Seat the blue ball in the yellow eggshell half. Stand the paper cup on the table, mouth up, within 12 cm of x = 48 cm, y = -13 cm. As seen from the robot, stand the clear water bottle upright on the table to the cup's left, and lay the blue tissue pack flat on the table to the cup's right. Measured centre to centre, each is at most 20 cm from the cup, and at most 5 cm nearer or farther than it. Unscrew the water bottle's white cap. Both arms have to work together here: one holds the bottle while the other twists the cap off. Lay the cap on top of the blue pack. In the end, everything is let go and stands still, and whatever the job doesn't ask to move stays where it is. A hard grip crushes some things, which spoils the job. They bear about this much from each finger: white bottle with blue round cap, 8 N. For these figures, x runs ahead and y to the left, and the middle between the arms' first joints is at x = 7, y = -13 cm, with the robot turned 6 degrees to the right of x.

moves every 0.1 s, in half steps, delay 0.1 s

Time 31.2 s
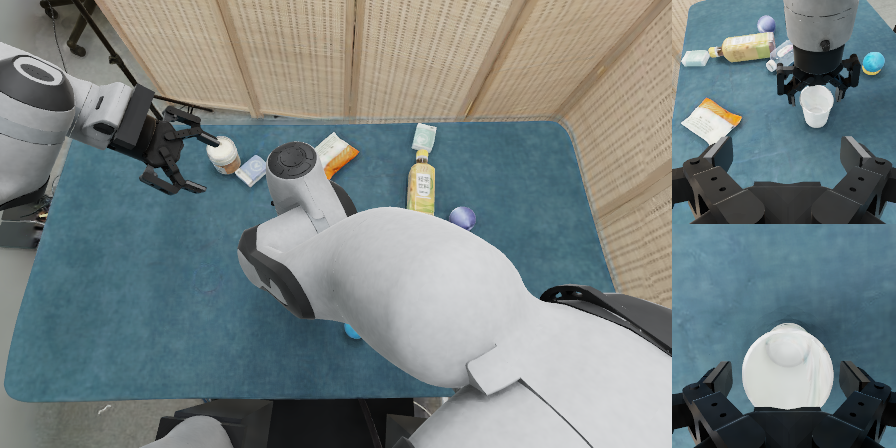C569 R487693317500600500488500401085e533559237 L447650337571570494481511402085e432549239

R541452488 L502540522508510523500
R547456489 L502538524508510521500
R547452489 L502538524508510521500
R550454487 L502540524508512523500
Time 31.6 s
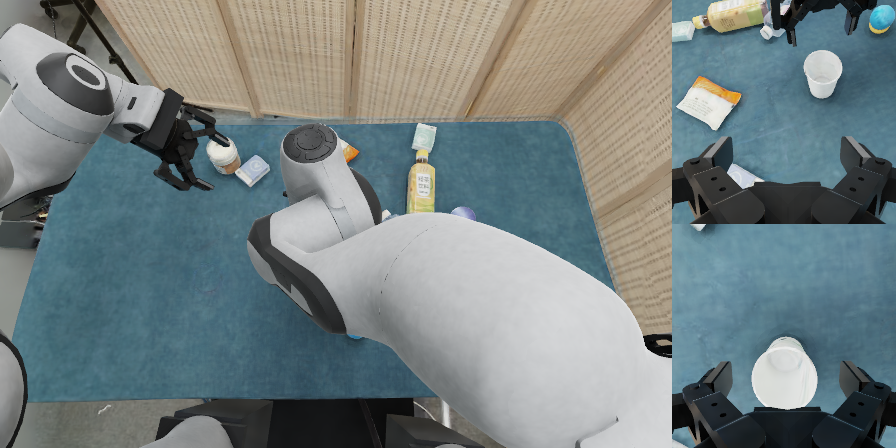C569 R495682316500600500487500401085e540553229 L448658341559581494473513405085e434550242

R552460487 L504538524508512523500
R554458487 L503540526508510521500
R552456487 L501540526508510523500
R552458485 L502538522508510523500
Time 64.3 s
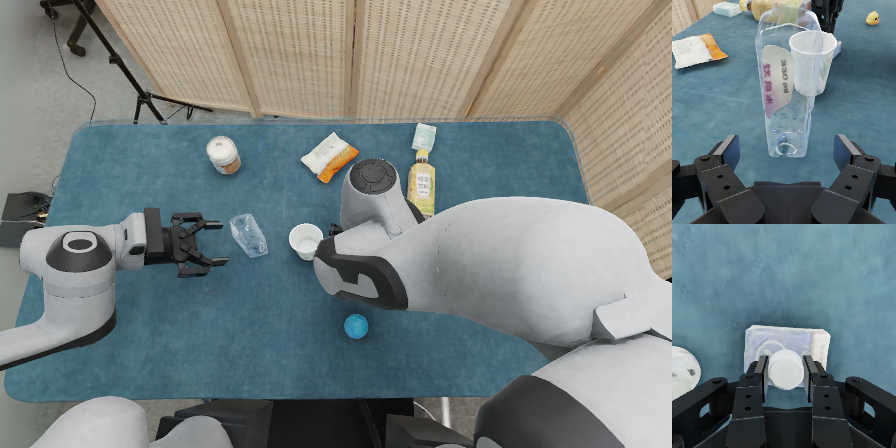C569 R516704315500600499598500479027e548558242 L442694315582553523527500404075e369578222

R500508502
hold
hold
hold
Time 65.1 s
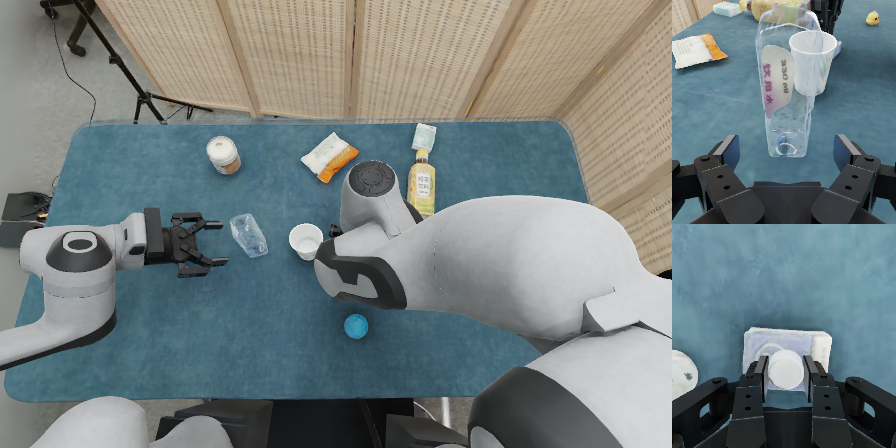C569 R516705315500600500598500479027e548558243 L442694315582553523527500404075e369578222

R500500500500500500526
R500500500500500500518
R500460500500500500510
R500420500
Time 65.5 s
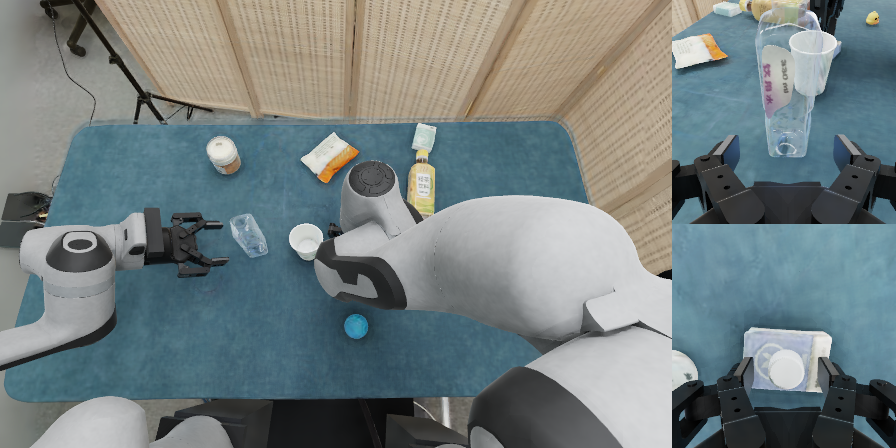C569 R516704315500600500598500479053e548557241 L442694315582553523527500404075e369578222

R500392496
R501396492
R501452494
R500492498
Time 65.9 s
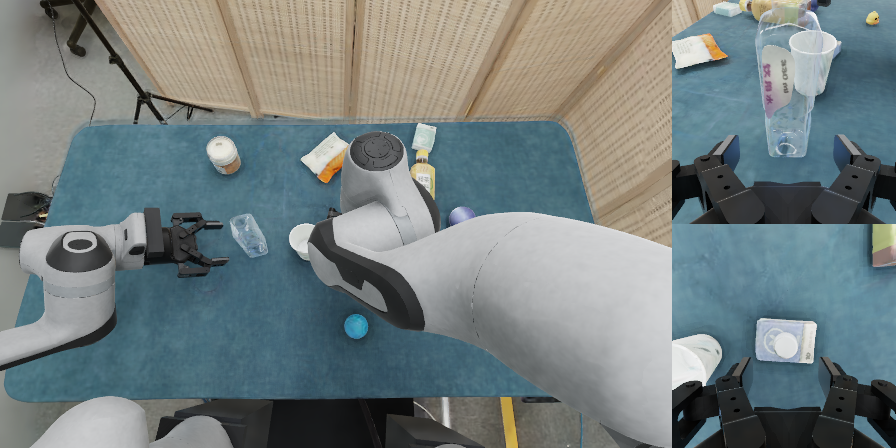C569 R516685315501600501598500479053e550551230 L442694315582553523527500404075e369578222

R498512498
R498504502
R500494502
hold
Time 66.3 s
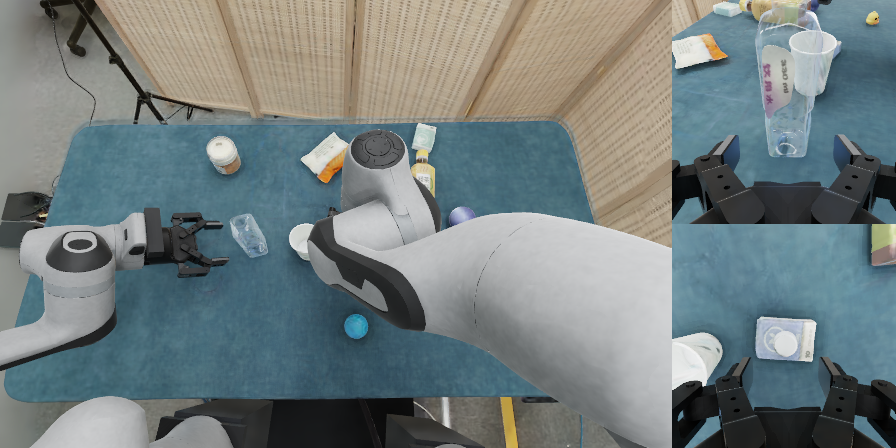C569 R516685315500600500598500479053e550550229 L442694315582553523527500404075e369578222

hold
hold
hold
hold
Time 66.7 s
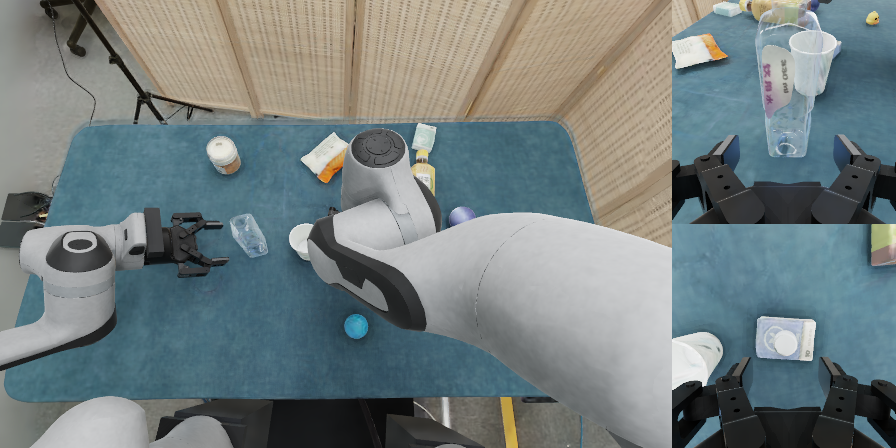C569 R516685315500600500598500479053e550550229 L442694315582553523527500404075e369578222

hold
hold
hold
hold
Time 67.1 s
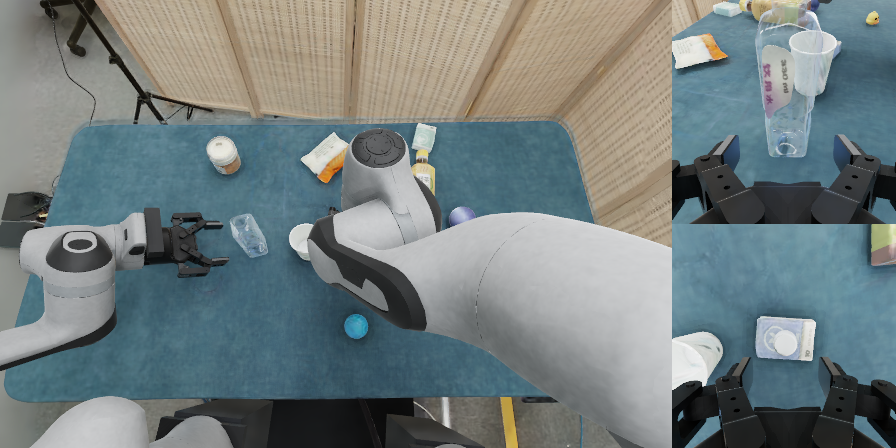C569 R516685315500600500598500479053e550550229 L442694315582553523527500404075e369578222

hold
hold
hold
hold
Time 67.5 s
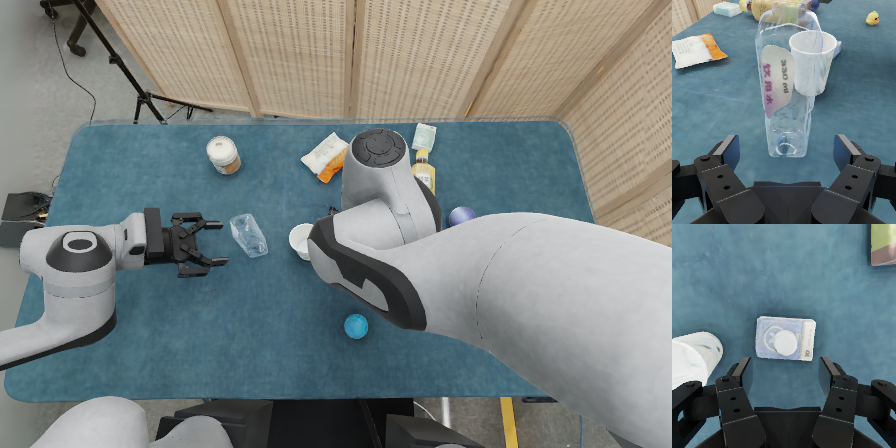C569 R516685315500600500598500479053e551550229 L442694315582553523527500404075e369578222

hold
hold
hold
hold
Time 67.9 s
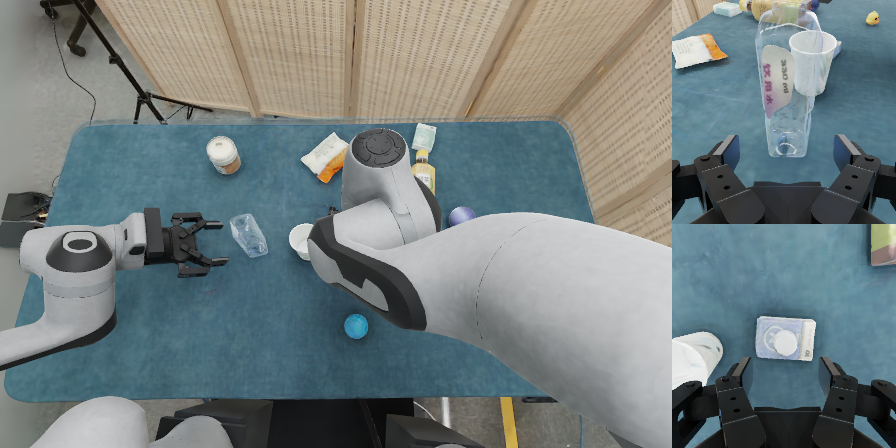C569 R516685315500600500598500479053e551550229 L442694315582553523527500404075e369578222

done
